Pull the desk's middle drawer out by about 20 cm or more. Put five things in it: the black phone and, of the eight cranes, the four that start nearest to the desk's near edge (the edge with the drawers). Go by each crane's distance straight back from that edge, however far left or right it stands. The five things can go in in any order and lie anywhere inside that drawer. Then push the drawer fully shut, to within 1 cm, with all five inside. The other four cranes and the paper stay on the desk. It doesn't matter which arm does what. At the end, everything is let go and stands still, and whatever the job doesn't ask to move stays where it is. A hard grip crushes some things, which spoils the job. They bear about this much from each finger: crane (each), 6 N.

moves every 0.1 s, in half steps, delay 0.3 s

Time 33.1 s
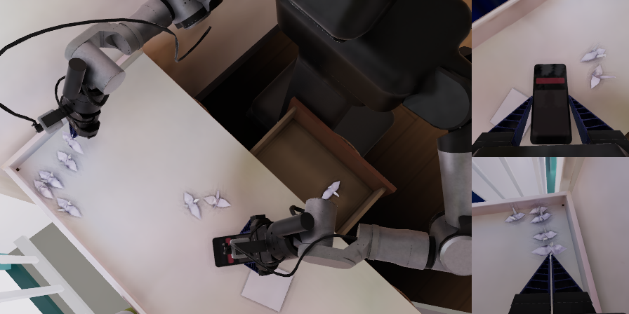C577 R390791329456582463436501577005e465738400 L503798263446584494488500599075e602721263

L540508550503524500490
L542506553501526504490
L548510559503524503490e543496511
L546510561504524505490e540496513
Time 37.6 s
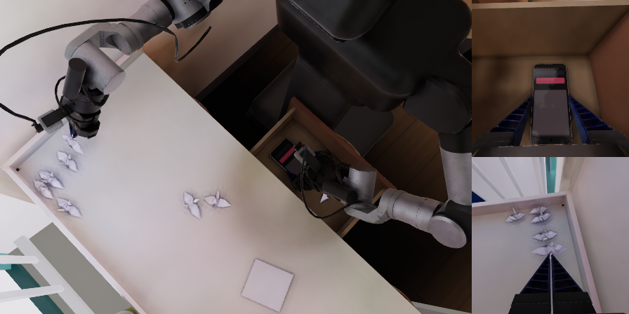C577 R390791329456582463436501577005e466739400 L542843326453576545569499573075e612737277

R530500495503492500500 L500500500497500500518
R560502494503482500500 L500500500497500500518
R575504489502478499500 L501500502502500499514e496498495
R550506491502486499500 Le491496492
R551504489502486499500 L503498495
R566504488502482499500 L505494496
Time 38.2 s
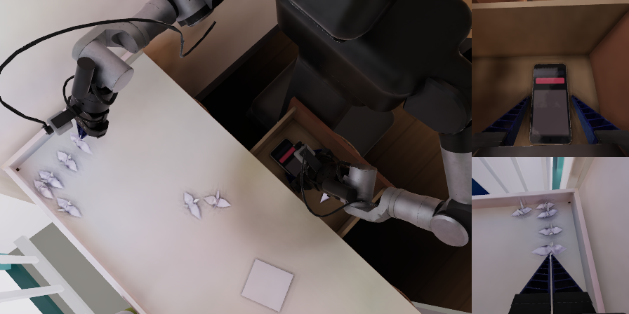C577 R398791329459582460431500572005e467740403 L542843327454576545569499573090e613738278

R576504488503480497500 L503490497
R550504491502486499500 L502494499
R549502490502486499500 L505488496
R566504488503482500500 L508482494
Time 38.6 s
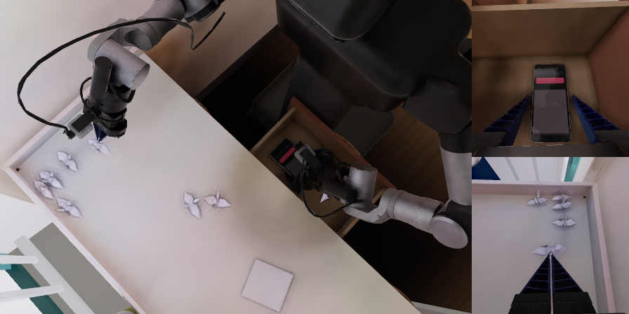C577 R410792327464583457423500564005e471743406 L542843326454577545569499572091e613737277

R578504487503478500500 L506478492
R552504493502486499500 L503486497
R550502491502486499500 L503486495500498500500
R566504488502482499500 L506482492500496500500
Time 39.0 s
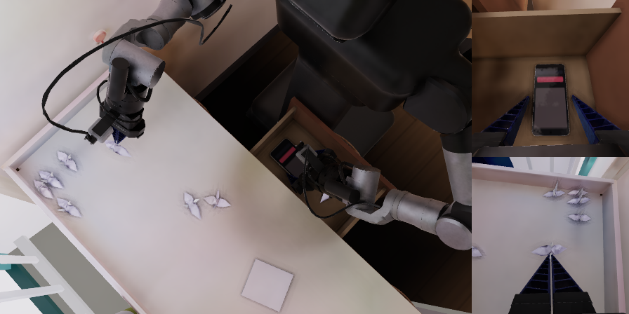C577 R421792325469584455416499555005e473744409 L543840325454577545569499572091e615735276

R578506487503480497500 L508480491
R550504491502486499500 L506486495
R552502490502486499500 L505488490500492500500
R566504491503482497500 L505486488498484501500
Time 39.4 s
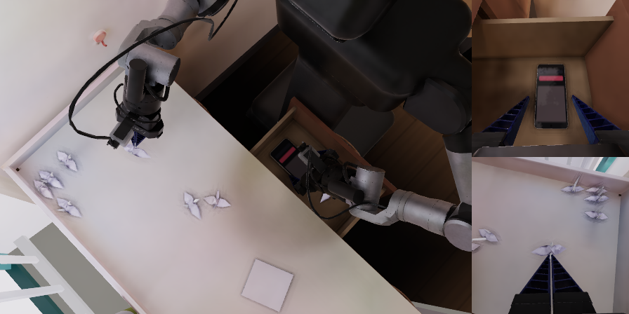C577 R433793324475585453411499545005e476746411 L544837324453577544568499573091e618733276

R578504487503478497500 L510484487498484501500
R550502491502486499500 L506488492501490502500
R550502491500486500500 L504490489500490500500
R566506491502482499500 L507486486500486500500
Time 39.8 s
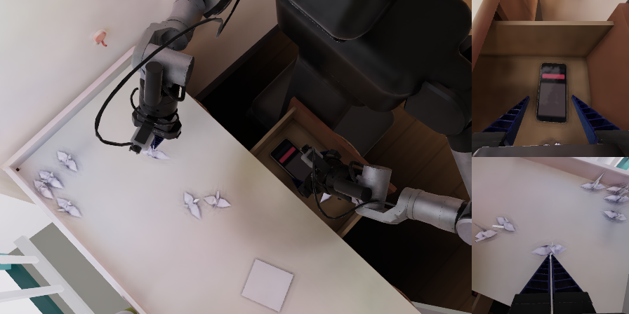C577 R445793322481586452406499535005e478747412 L545834322450577540563501578091e623732277

R579508488503478497500 L508484485500484500500
R550504491502486499500 L505490490500490500500
R550504491502486499500 L505490490501490502500
R564506493502482499500 L510486487498486501500
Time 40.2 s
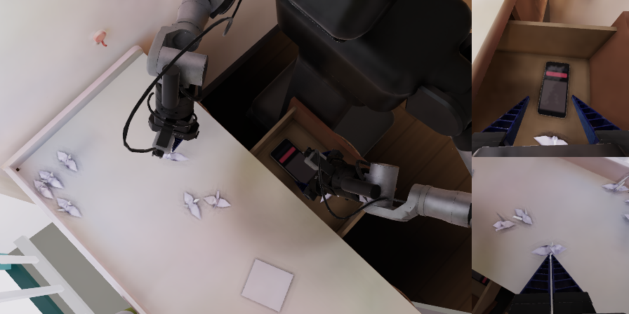C577 R457794321488587452403499524005e480748412 L546832319446576535556501583091e629731281

R578506489502480499500 L510484487498484501500
R550504491502488499500 L505490493501490502500
R552504490500484500500 L506490492500490500500
R563506488500478500500 L511488488500486500500
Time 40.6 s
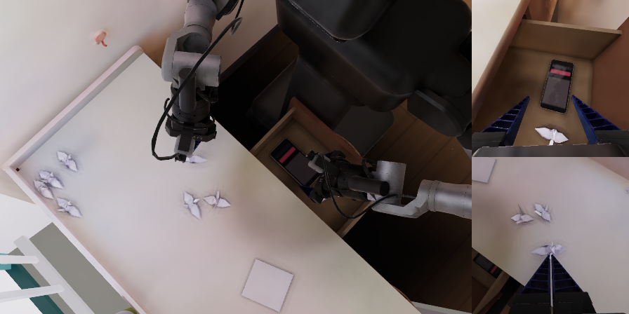C577 R468795319494587452401500513005e481749412 L548829316442576530548502588091e635730285

R578508487499474498500 L511486491501484502500
R550504491499484498500e497498500 L506490495500490503500
R550504491497484500500e497498500 L513484494500492503500
R562506489497478500500 L525478489501492504500
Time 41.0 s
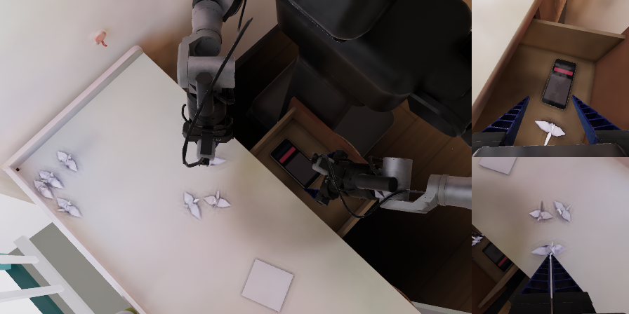C577 R480796318500588452400500500005e483750410 L550827314440576524540503592091e640728289

R576508488496474498500 L534476484501492504500
R549504490497484500500 L523484491501494502500
R550506491499484498500 L522484495503494503500
R565508490499478498500 L530480493502492506500
